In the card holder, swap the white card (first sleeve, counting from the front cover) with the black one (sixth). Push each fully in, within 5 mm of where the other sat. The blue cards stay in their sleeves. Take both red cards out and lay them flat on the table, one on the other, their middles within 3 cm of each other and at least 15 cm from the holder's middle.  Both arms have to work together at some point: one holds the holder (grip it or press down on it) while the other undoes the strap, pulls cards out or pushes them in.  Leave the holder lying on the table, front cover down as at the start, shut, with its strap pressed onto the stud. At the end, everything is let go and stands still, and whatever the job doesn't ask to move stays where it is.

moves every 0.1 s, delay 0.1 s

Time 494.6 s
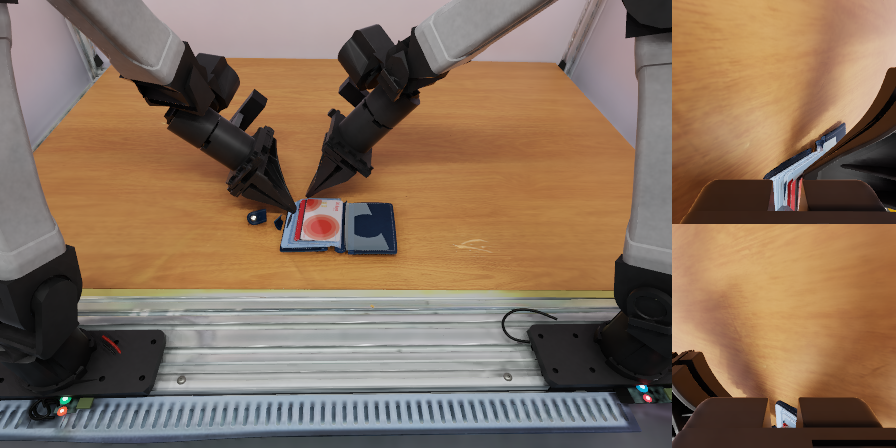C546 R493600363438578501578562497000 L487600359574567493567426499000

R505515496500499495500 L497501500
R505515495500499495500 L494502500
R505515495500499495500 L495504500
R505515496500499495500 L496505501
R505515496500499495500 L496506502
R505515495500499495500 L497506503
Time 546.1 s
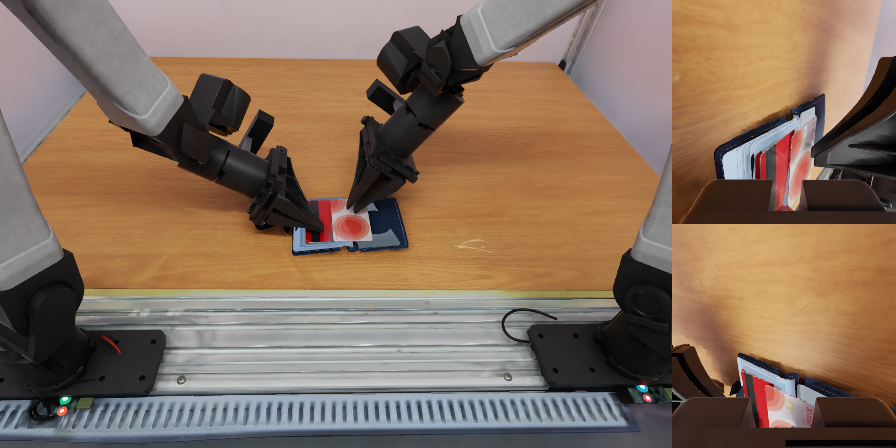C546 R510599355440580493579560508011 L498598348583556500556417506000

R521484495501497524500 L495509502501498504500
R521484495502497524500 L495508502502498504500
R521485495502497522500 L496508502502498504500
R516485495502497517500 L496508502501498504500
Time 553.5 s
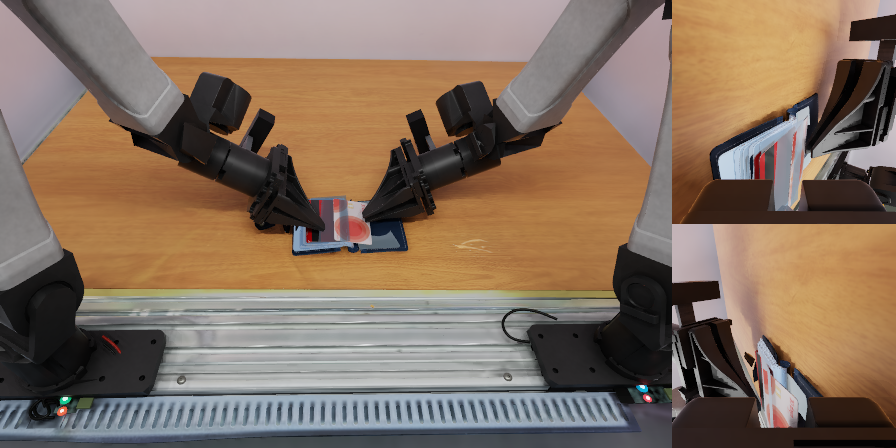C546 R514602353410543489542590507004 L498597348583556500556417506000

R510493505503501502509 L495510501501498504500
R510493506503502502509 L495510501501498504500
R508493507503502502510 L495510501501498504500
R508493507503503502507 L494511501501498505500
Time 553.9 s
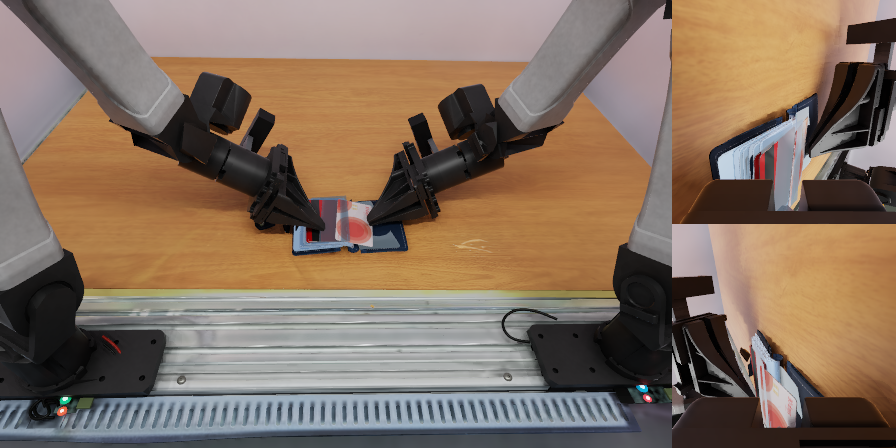C546 R515603352411543488543590507005 L498597348583555500555417506000

R508493508503503502506 L494511501501498505500
R508494508503503502500 L494511501501498505500
R507494507503502501500 L495511501501498505500
R504494505503502501500 L495511501501498505500
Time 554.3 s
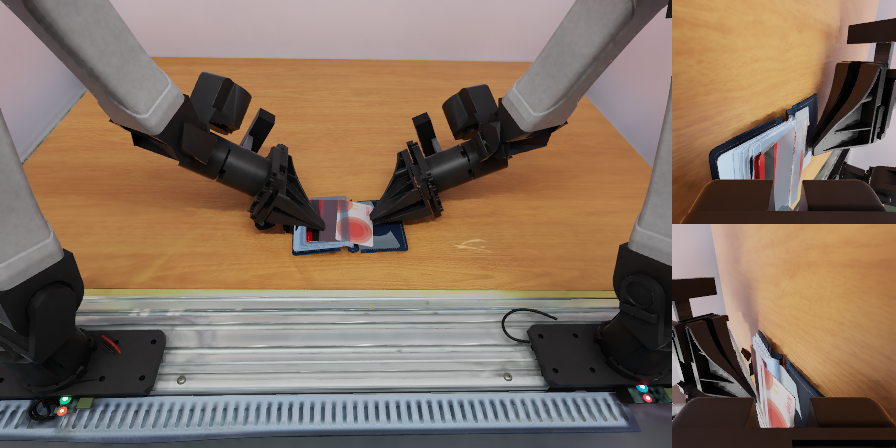C546 R517603353410543489542590506009 L498598348583556500556417506000

R500492503502500502500 L495509500501499504500
R498493501 L495508500501499503500
R498493501 L495508500501499503500
R498493501 L495508499501499503500
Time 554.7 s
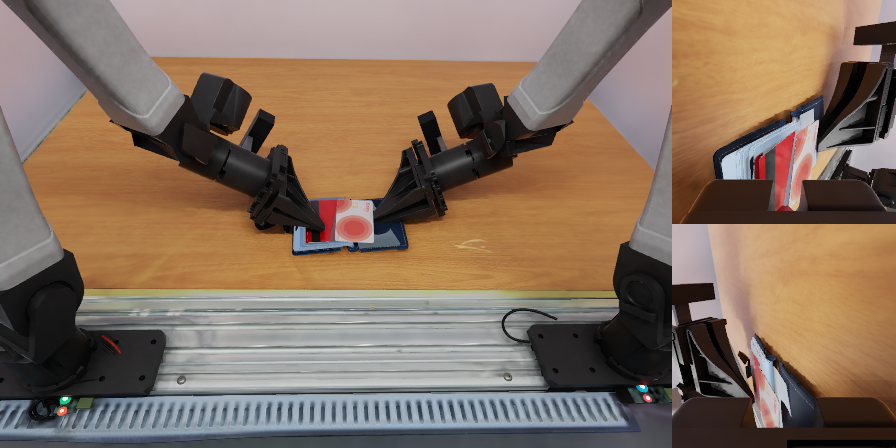C546 R518603353411544491544590507010 L498598348583556501556417506000

R498494501 L496508499501499503500
R498495500 L495508499501499503500
R498496500 L495508499501499503500
R498497501 L495508499501499503500
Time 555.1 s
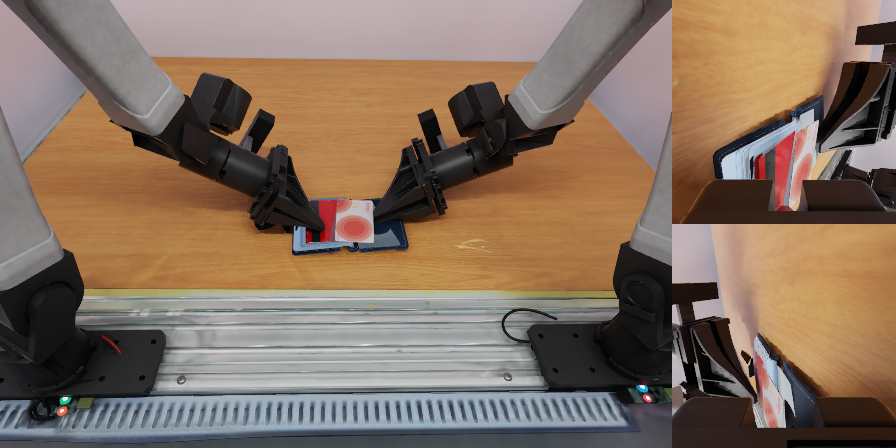C546 R518602353410543491543590508010 L498598348583556501556417506000

R498498501 L495508499501499504500
R499498502 L495508499501499504500
R499499502 L495508499501499503500
R499499502 L495508499501499503500
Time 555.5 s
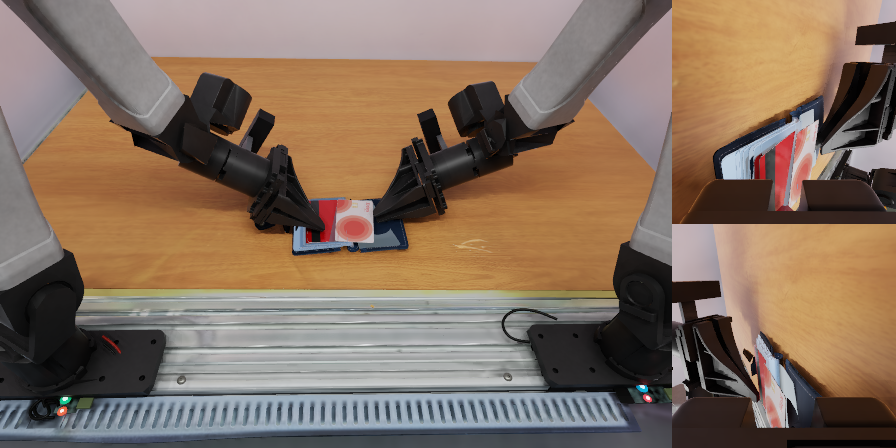C546 R517602353410542491542591508010 L498598348583556501556417506000

R499499502 L495508499501499503500
R499499502 L495508499501499503500
L495508499501499503500
L495508499501499504500
L495508499501499504500
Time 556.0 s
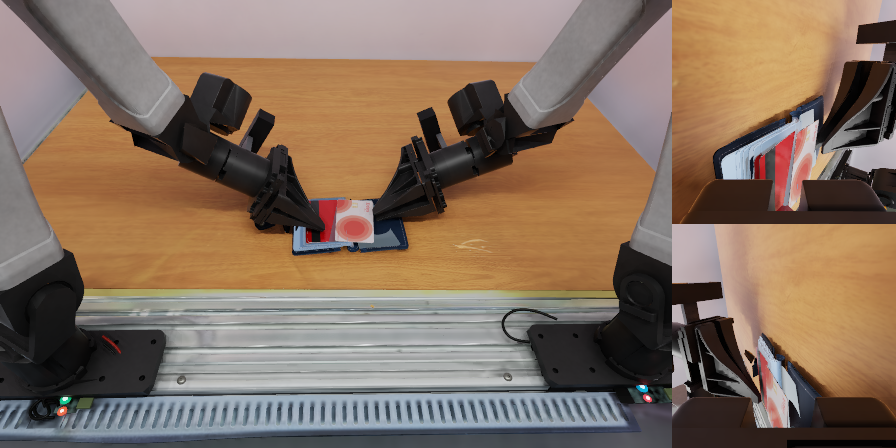C546 R517601354410542491542591508010 L498598348583556501556417506000

L495508499501499503500
R501502500 L495508499501499503500
R502504500 L495508499501499503500
R502503500 L495508499501499504500
R502503500 L495508499501499504500
R500504500 L495508499501499503500
R497505500 L495508499501499503500
R496506499 L495508499501499503500
R495508498 L495508499501499503500
R496509496497500499500 L495508499501499504500
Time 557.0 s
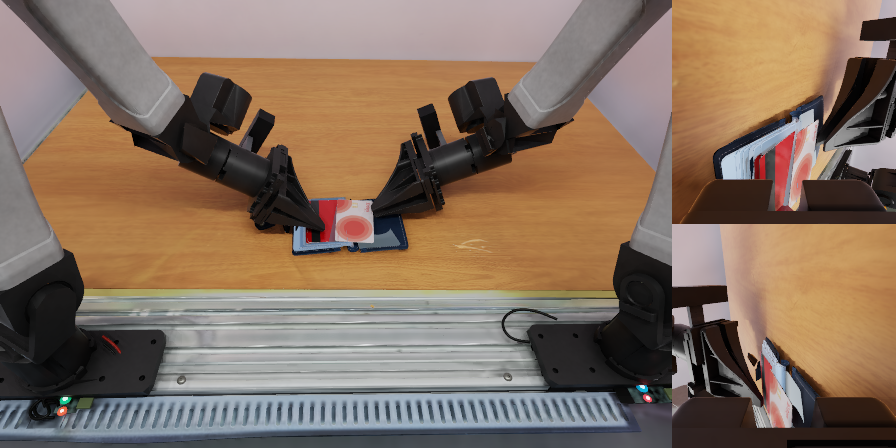C546 R517601355409541492540591510010 L498598348583556501556417506000

R498510495497500498500 L495508499501499504500
R499511494497500498500 L495508499501499503500
R499511494497500498500 L495508499501499503500
R499511494497500498500 L495508499501499504500
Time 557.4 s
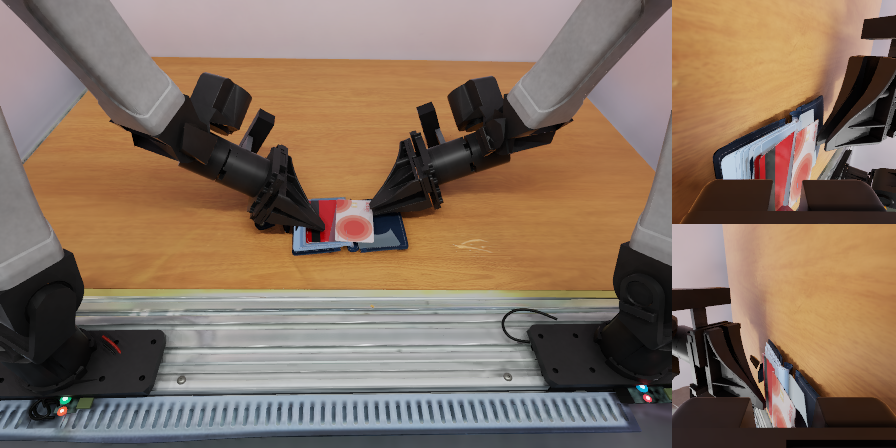C546 R516600356409540493539591511010 L498598348583556501556417506000

R499512493496499497500 L495508499501499504500
R500511493496499497500 L495508499501499503500
R500510493497499497500 L495508499501499503500
R500509493497499498500 L495509499501499504500
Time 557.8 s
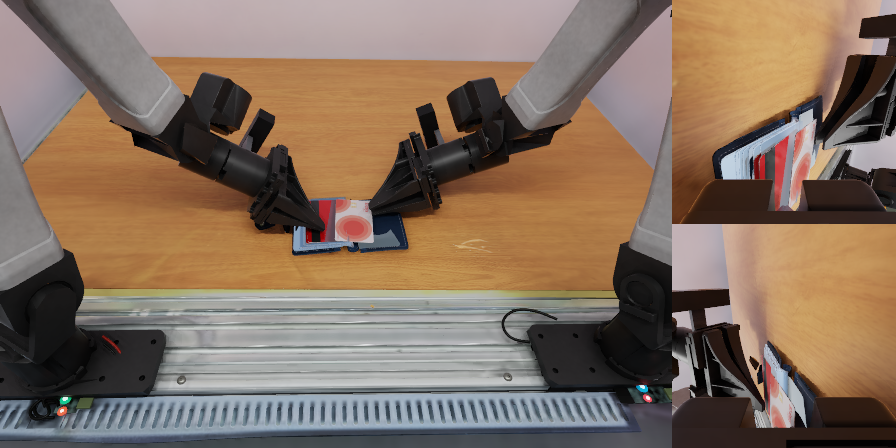C546 R516601356409540493539591510010 L498598348583556500556417506000

R500507494498500498500 L495509499501499504500
R500506495 L495509499501499504500
R500504496 L495509499501499504500
R501503496 L495509499501499504500
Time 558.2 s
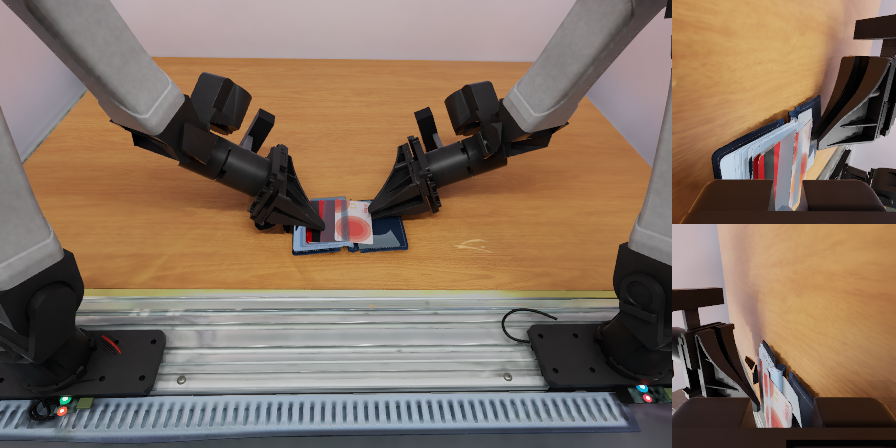C546 R516602355409541492540591509010 L498598348583556500556417506000

R501503496 L495509499501499504500
R501503496 L495509499501499504500
R501503496 L495509499501498504500
R501503496 L495509499501498504500
R501503496 L495509500501498504500
R501503496 L494509500501498504500
R501502496 L494509500501498504500
R501502496 L495509499501498504500
R502502496 L495509499501499504500
R503502496 L495509499501499504500
R504501497499499500505 L495509499501498504500
R505501497499499501505 L495509499501498504500
R505500498499499501506 L495509500501498504500
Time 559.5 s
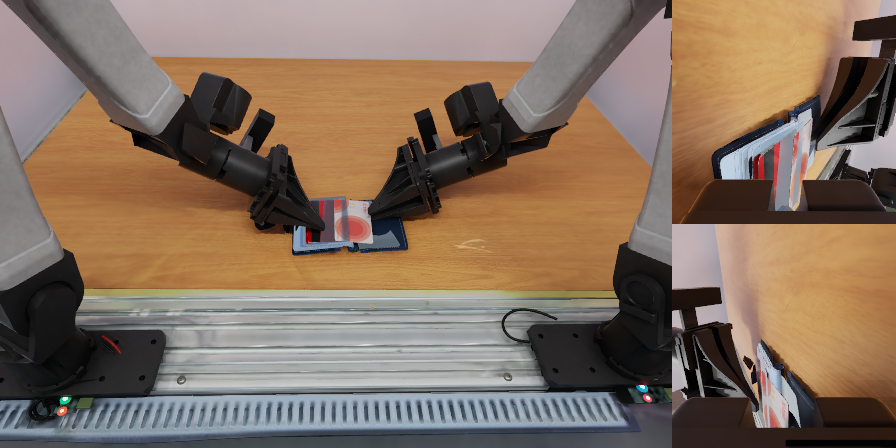C546 R516603354410542492541591508012 L498598348583556501556417506000

R506497502 L495508499501499503500
R506496503 L495508499501499503500
R506497503502501502500 L495508498501499503500
R505496504502501503500 L495508498500499503500
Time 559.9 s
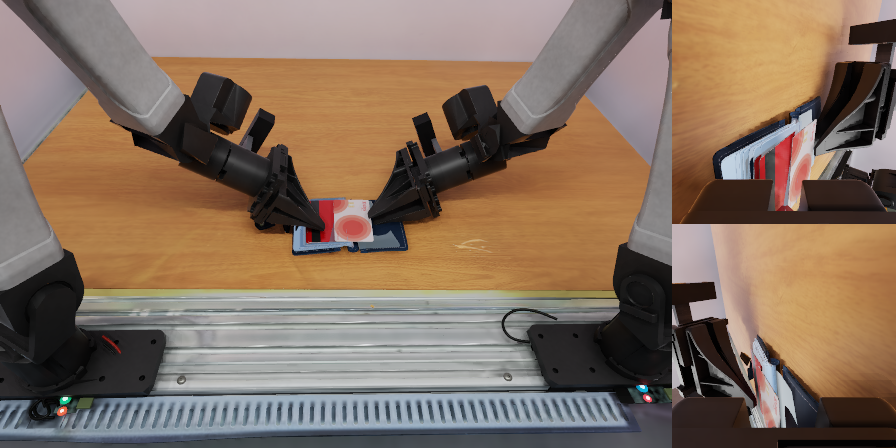C546 R516603353410542490542591507014 L498598348583556501556418506000

R506497504502501502500 L495508498500499503500
R506497504 L495508498500499503500
R504497503 L495508498500499503500
R504497503 L495508498500499503500
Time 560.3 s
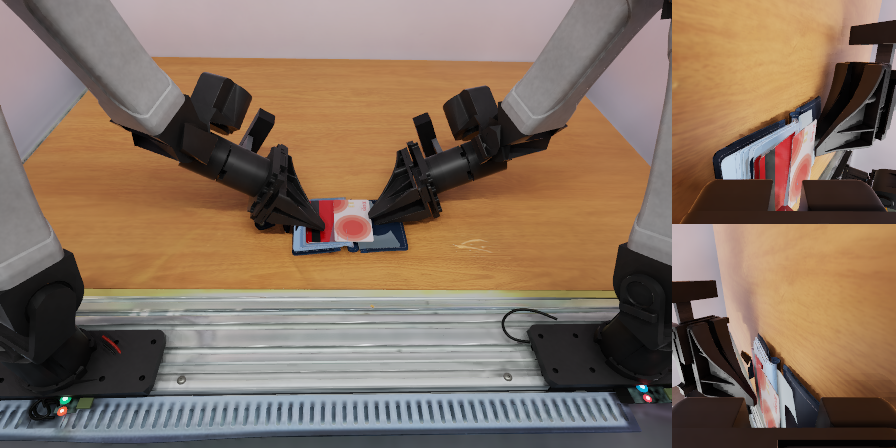C546 R516603353410541490541591508014 L498598348583556501556418506000

R503497503 L495508498500499503500
R501497504 L495508498500499503500
R500497503 L495508498500499503500
R500498503 L495508498500499503500
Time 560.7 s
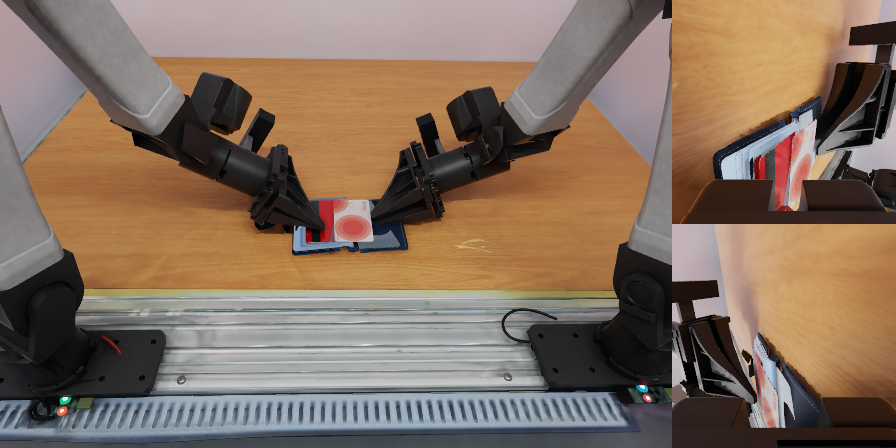C546 R517603353409541490540591507014 L498598348583556501556418506000

R500498503 L495508498500499503500
R500498503 L495508498500499503500
R499498503 L495508498500499503500
R499498502 L495508498500499503500
R499498502 L495508498500499503500
R499498502 L495508498500499503500
R499498502 L495508498500499503500
R499498502 L495508498500499503500
R499498502 L495508498500499503500
R499498501 L495508498500499503500
R499498501 L495508498500499503500
L495508498500499503500
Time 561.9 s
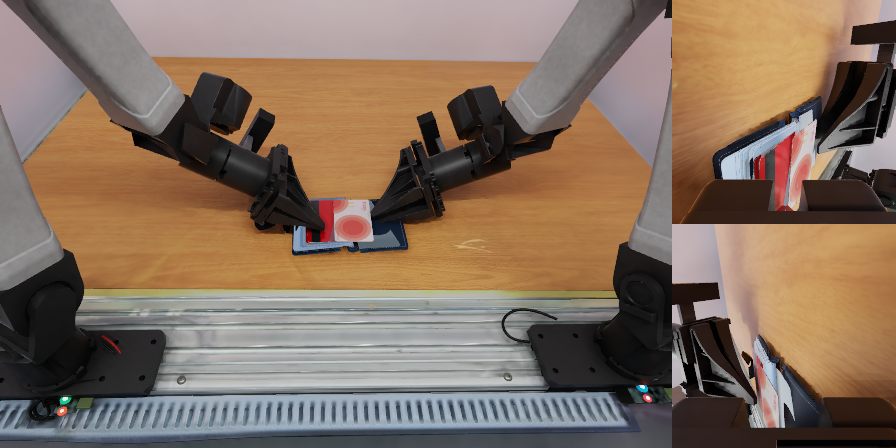C546 R517603354409541491541591508014 L498598348583556501556418506000

L495508498500499503500
L495508498500499503500
R497499500 L495508498500499503500
R495499500 L495508498500499503500
R493499499 L495508498500499503500
R492499500 L495508498500499503500
R493499498 L495508498500499503500
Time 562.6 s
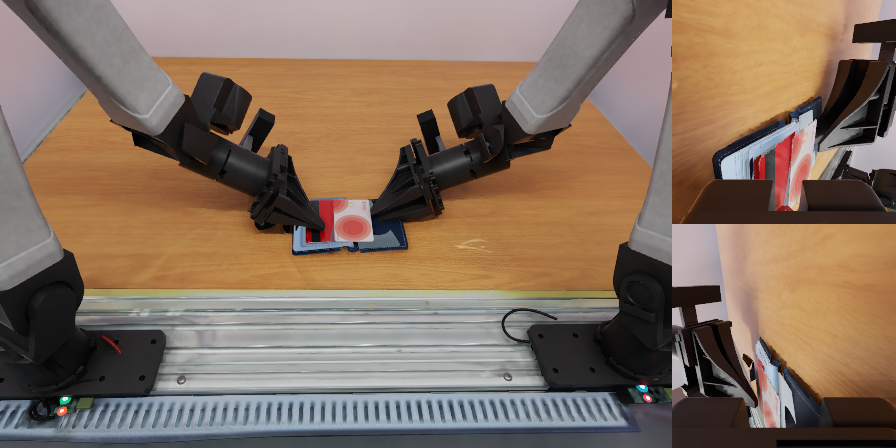C546 R517603355409541492540591509014 L498598348583556501556418506000

R495500497 L495508498500499503500
R496500498 L495508498500499503500
R496500498 L495508498500499503500
R497500497 L495508498500499503500
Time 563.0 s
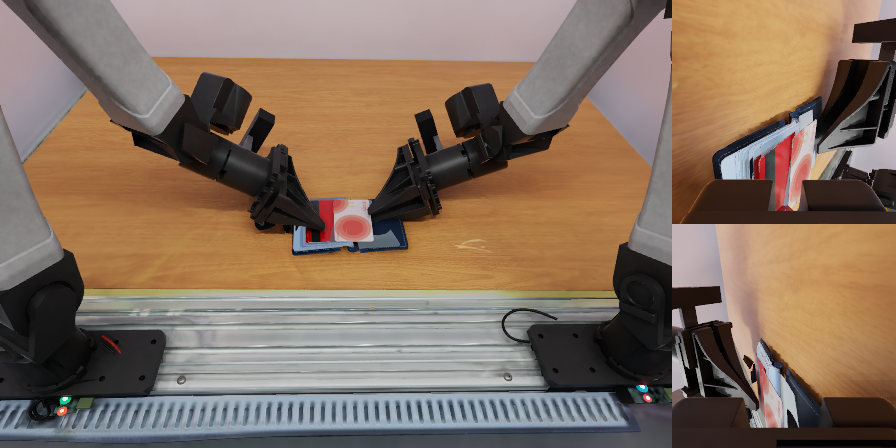C546 R516603354409541493541591508014 L498598348583556501556418506000

R497500498 L495508498500499503500
R498500498 L495508498500499503500
R499500498 L495508498500499503500
R499501499 L495508498500499503500
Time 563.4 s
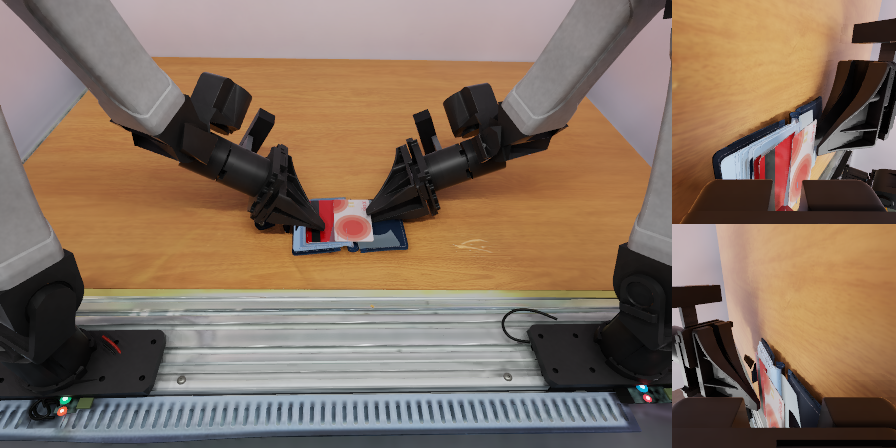C546 R515602354409541492541591508014 L498598348583556501556418506000

L495508498500499503500
L495508498500499503500
L495508498500499503500
L495508498500499503500
L495508498500499503500
L495508498500499503500
R500501499499500500496 L495508498500499503500
L495508498500499503500
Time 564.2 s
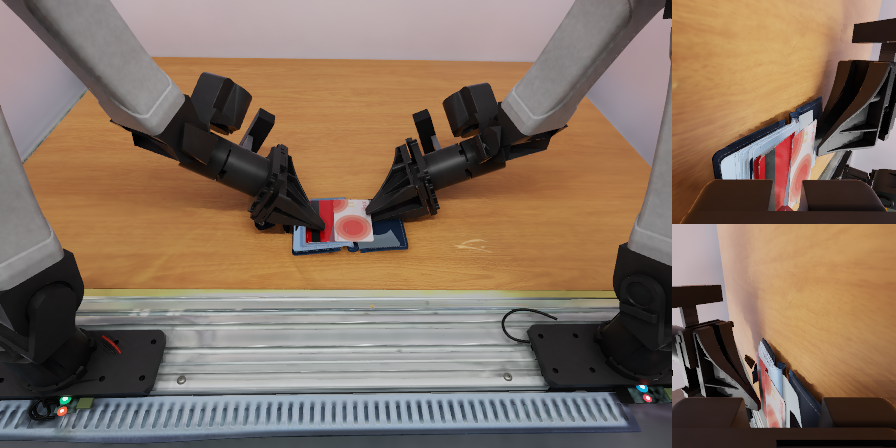C546 R515602354409541492540591509014 L498598348583556501556418506000

L495508498500499503500
L495508498500499503500
L495508498500499503500
L495508498500499503500
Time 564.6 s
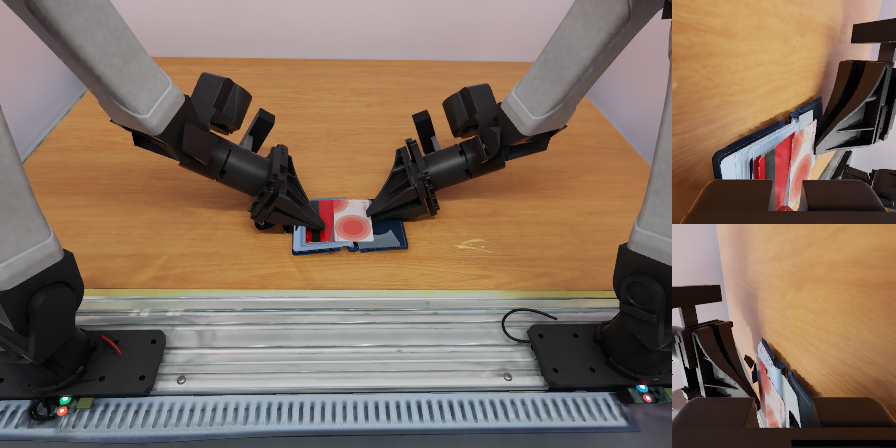C546 R515602354409541492540591508008 L498598348583556501556417506000

L495508498500499503500
L495508498500499503500
L495508498500499503500
L495508498500499503500
L495508498500499503500
L495508498500499503500
L495508498500499503500
L495508498500499503500
L495508498500499503500
L495508498500499503500
R500500500500500500495 L495508498500499503500
R500500500500500500495 L495508498500499503500
L495508498500499503500
L495508498500499503500
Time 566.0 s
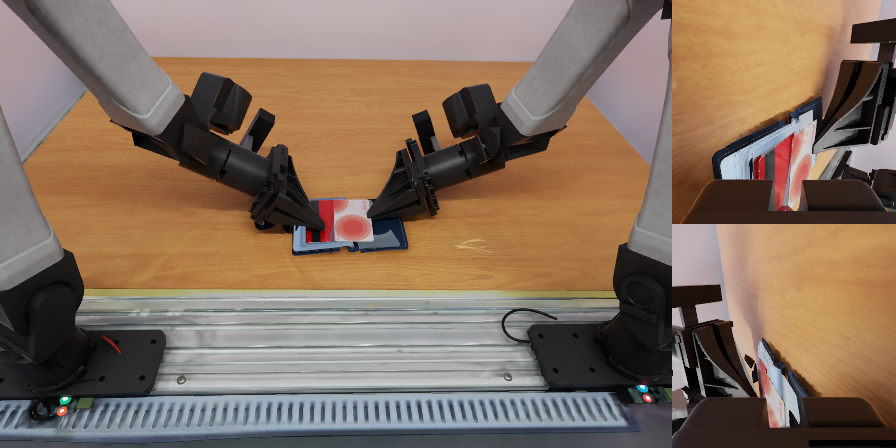C546 R515602354409541492540591508001 L498598348583556501556417506000

L495508498500499503500
L495508498500499503500
L495508498500499503500
L495508498500499503500
L495508498500499503500
L495508498500499503500
L495508498500499503500
L495508498500499503500
L495508498500499503500
L495508498500499503500
L495508498500499503500
L495508498500499503500
L495508498500499503500
L495508498500499503500
L495508498500499503500
L495508498500499503500
L495508498500499503500
R503498500500500502500 L495508498500499503500
R506496500500500504500 L495508498500499503500
R508493500500499505500 L495508498500499503500
R510490499499499505500 L495508498500499503500
R513488499499500506500 L495508498500499503500
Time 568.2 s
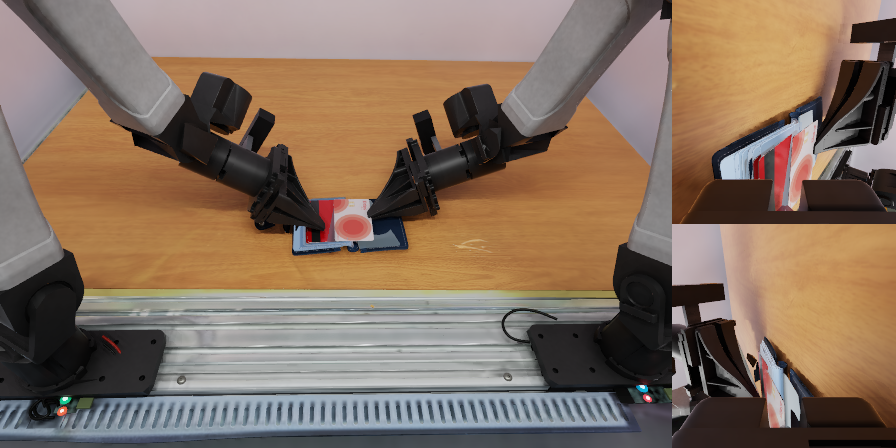C546 R515602354408539491538592508001 L498598348583556501556417506000

R514488500500500505500 L495508498500499504500
R513483503501500505500 L495509498500499504500
R510478506503500504500 L495508498500499503500
R508472509505500505500 L495508498500499503500
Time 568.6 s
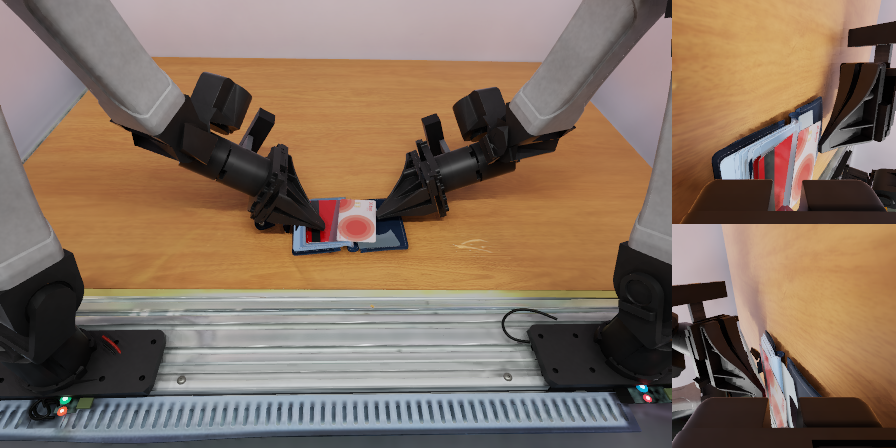C546 R519601353407536489536593502000 L498598348583556501556417505000

R506469512508499505500 L495508497500499503500
R503475513508499505500 L495508498500499503500
R502481512509499504500 L495508497500499503500
R501486508508500503500 L495508497500499503500
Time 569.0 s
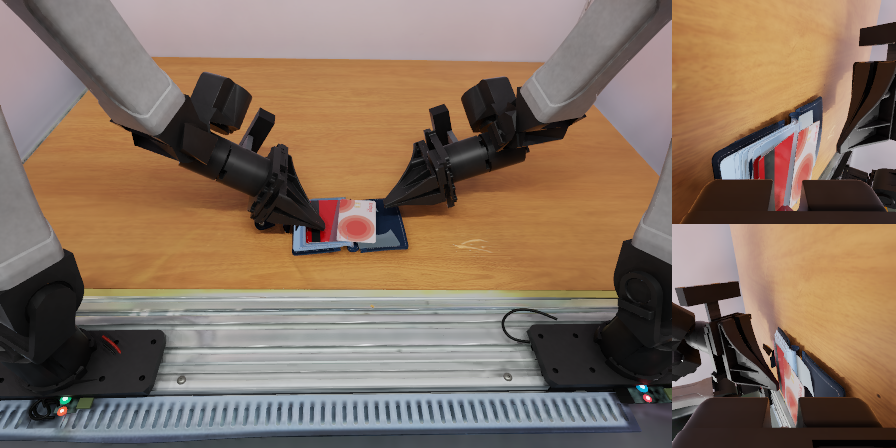C546 R520596354407534489534594501000 L498598348583556501556417505000

R501487508507500502500 L495508497500499503500
R501487508507500502500 L495508497500499503500
R501488508507500502500 L495508497500499503500
R501490507506500502500 L495508497500499503500
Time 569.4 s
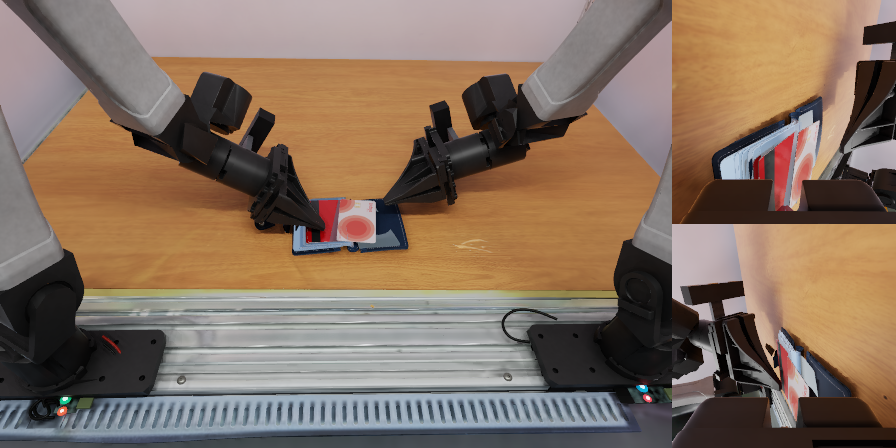C546 R520595354406533489533594504000 L498598348583556501556417505000

R501494505503500501500 L495508498500499503500
R501497502 L495508498500499503500
L495508497500499503500
L495508497500499503500
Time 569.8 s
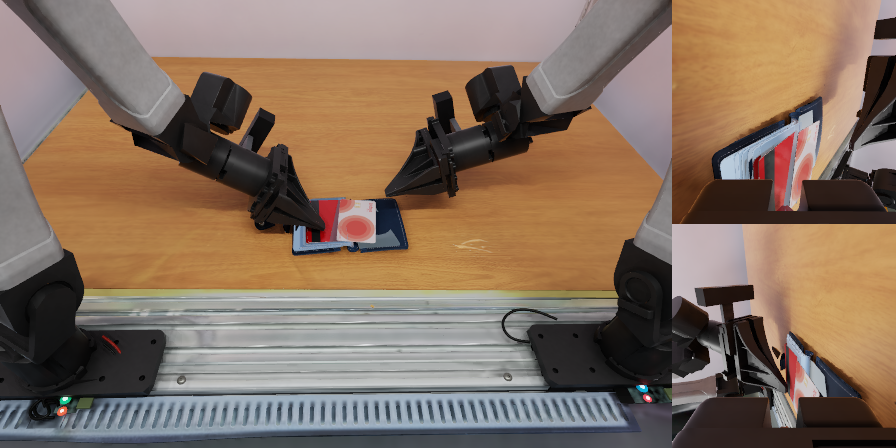C546 R520593356406533490532594507000 L498598348583556501556417505000

L495508497500499503500
L495508498500499503500
L495508497500499503500
R499506495500505498509 L495508497500499503500
R499512490500509496509 L495508498500499503500
R500518482496513494514 L495508497500499503500
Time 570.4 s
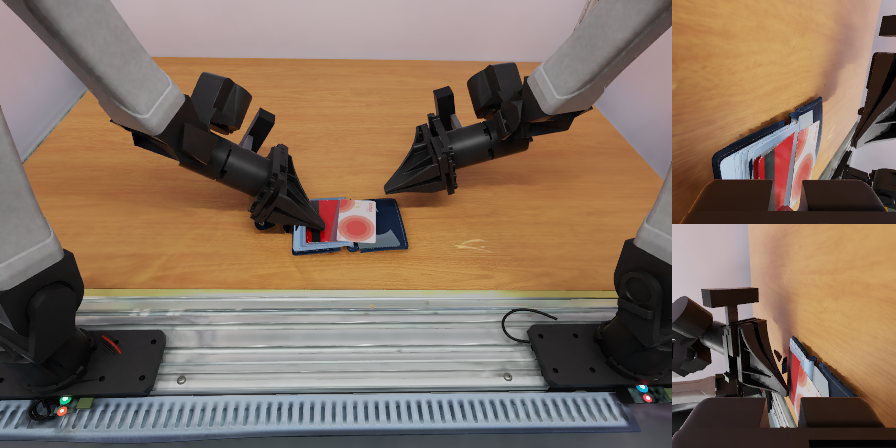C546 R520592357405532494531594513005 L498598348583556501556417505000

R501524479490514492506 L495508497500499503500
R500523481488512492505 L495508497500499503500
R499521487490509493500 L495508497500499503500
R499518492492506494500 L495508497500499503500
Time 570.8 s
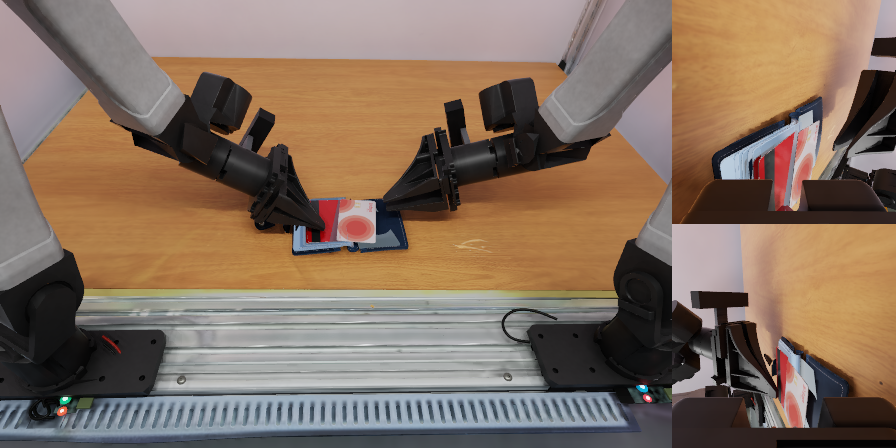C546 R520596353406535504535593509014 L498598348583556501556417505000

R499517493494504495500 L495508497500499503500
R499519492494503496500 L495508497500499503500
R498521490494502496500 L495508497500499503500
R499524488492502495500 L495508497500499503500
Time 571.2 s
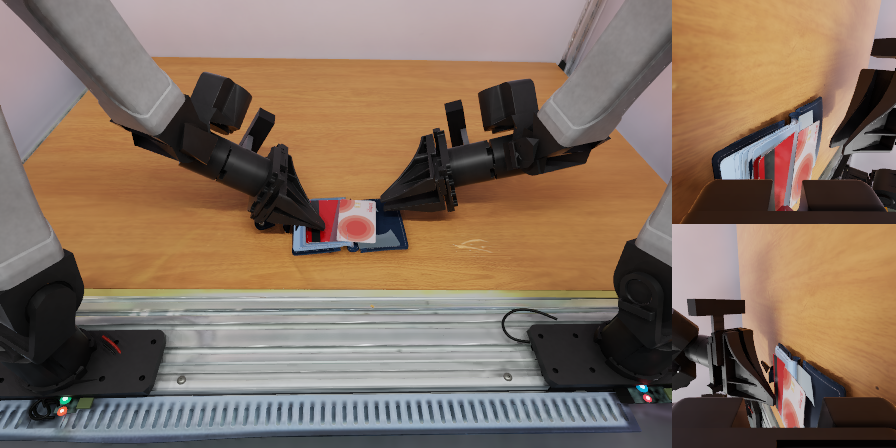C546 R519597355407536507537593509014 L498598348583556501556417505000

R500522487491502495500 L495508497500499503500
R501519488492502496500 L495508497500499503500
R501517488493501497500 L495508497500499503500
R502517487493501497500 L495508497500499503500
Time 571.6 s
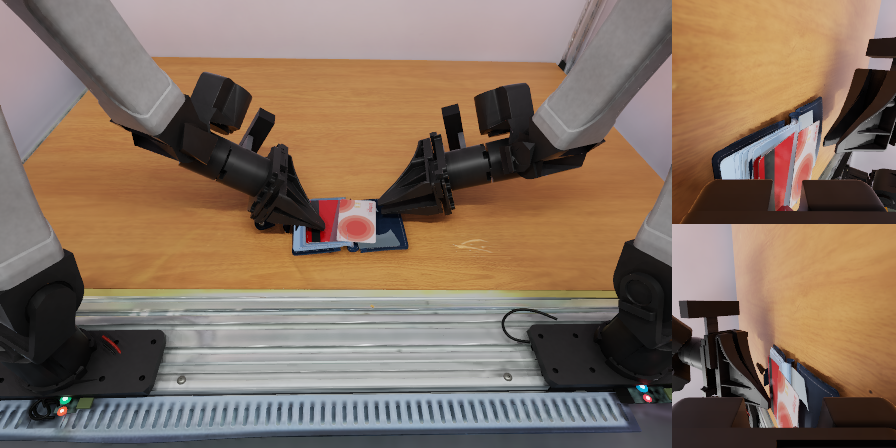C546 R519598355408537508538592508014 L498598348583556501556417505000

R502516487492501497500 L495508497500499503500
R502516487492501497500 L495508497500499503500
R501513489494501497500 L495508497500499503500
R500507494497501498500 L495508497500499503500
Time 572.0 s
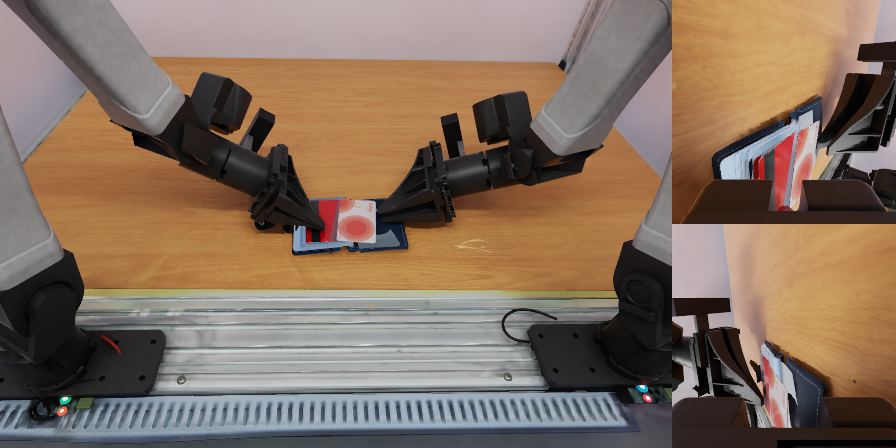C546 R519601352408539506540592504014 L498598348583556501556417505000

R500502499 L495508497500499503500
L495508497500499503500
L495508497500499503500
L495508497500499503500
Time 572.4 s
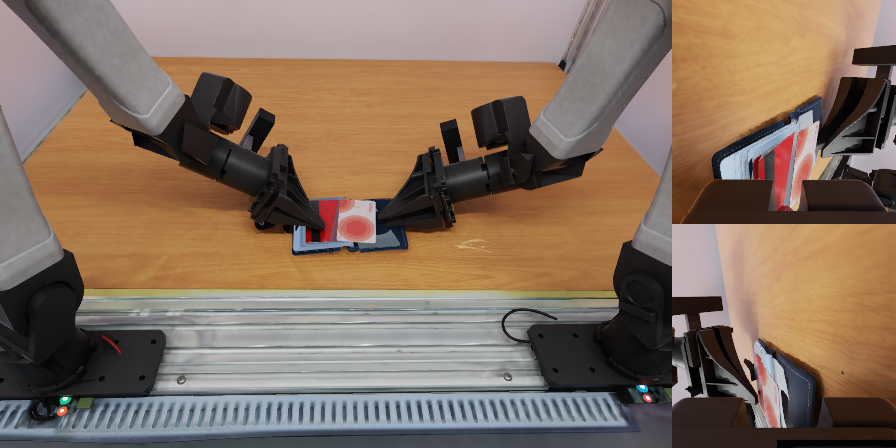C546 R519602351409541506541591502014 L498598348583556501556417505000

L495508497500499503500
R497500500 L495508497500499503500
R494500501 L495508497500499503500
R494500500 L495508497500499503500
R493500501 L495508497500499503500
R492499502 L495508497500499503500
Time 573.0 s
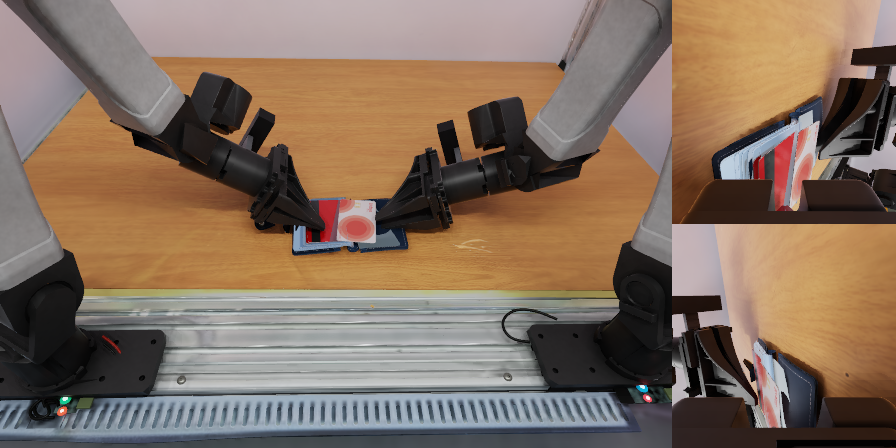C546 R518603351409541506541591502014 L498598348583556501556417505000

R493499502 L495508497500499503500
R492499503 L495508497500499503500
R491499505 L495508497500499503500
R492499505 L495508497500499503500
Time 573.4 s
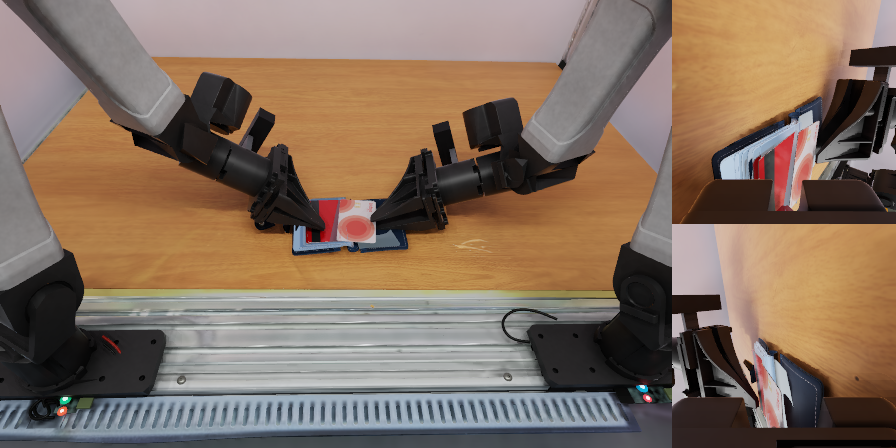C546 R516603350409541506541591501014 L498598348583556501556417505000

R494499505 L495508497500499503500
R496498506 L495508497500499503500
R496498506 L495508497500499503500
R496498506 L495508497500499503500
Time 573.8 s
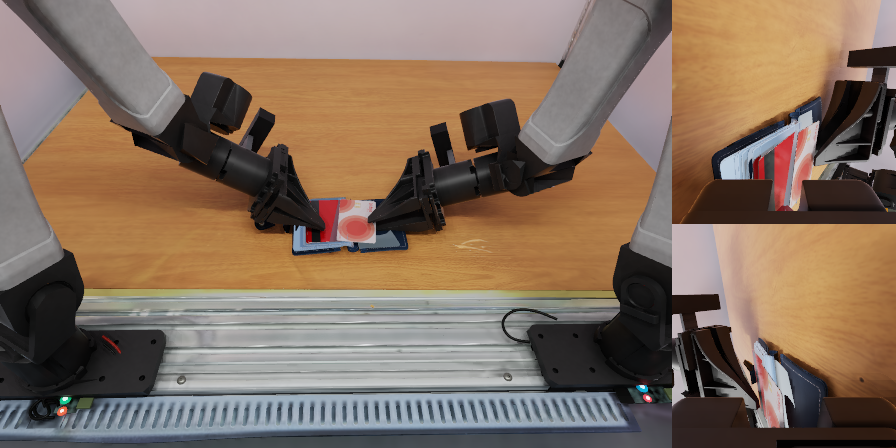C546 R515603350409541505541591500014 L498598348583556501556417505000

R496498506 L495508497500499503500
R497498506 L495508497500499503500
R498498505 L495508497500499503500
R499499503501500500495 L495508497500499503500
R500499500500499500495 L495508497500499503500
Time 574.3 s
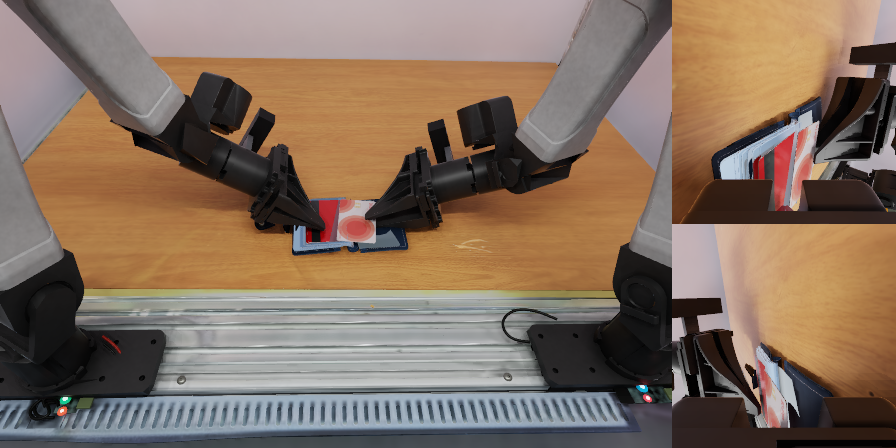C546 R515603352409541507541591502013 L498598349583556501556417505000

L495508497500499503500
L495508497500499503500
L495508497500499503500
L495508497500499503500
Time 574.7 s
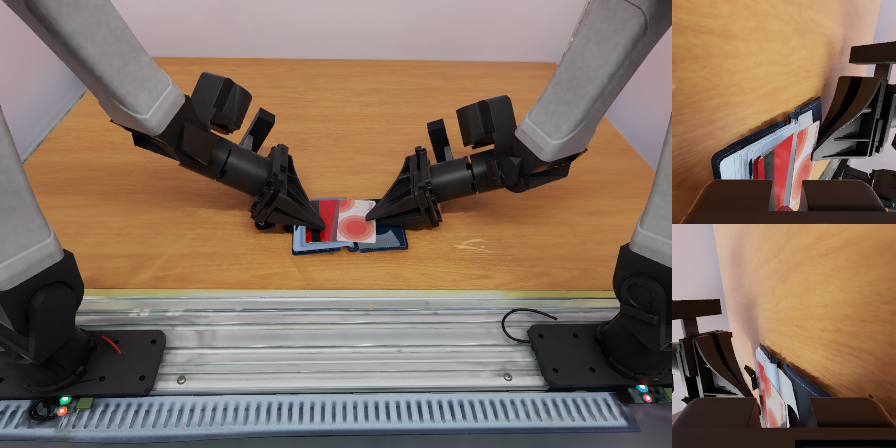C546 R515603352409541506542591501007 L498598349583556501556417505000

L495508497500499503500
L495508497500499503500
L495508497500499503500
L495508497500499503500
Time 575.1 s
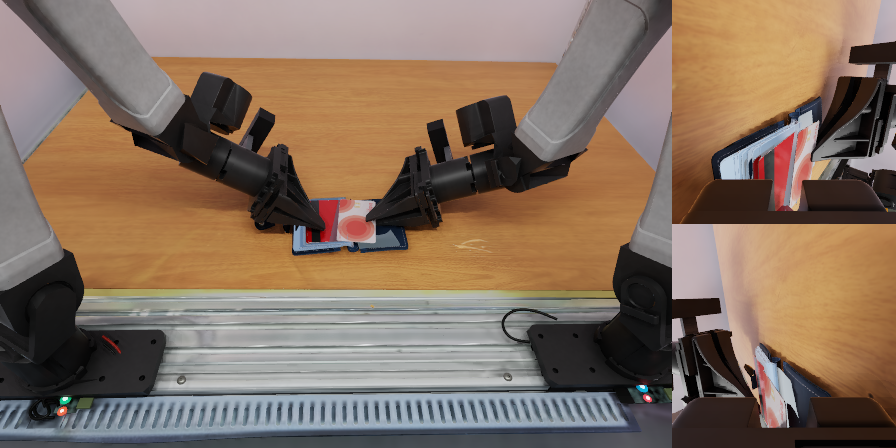C546 R515603352409541506542591501007 L498598349583556501556417505000

L495508497500499503500
L495508497500499503500
R500499501500500501495 L495508497500499503500
R500499501500500501495 L495508497500499503500
